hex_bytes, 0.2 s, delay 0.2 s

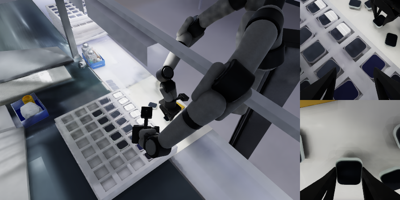R 95 837 705, -1 100 0, 58 1 -81, 36. L -13 726 530, 5 70 71, 100 0 -7, 55. Camera 846, 0 71 70, 100 0 0

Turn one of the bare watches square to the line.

7F2801818800800800ABD800800800800800800654
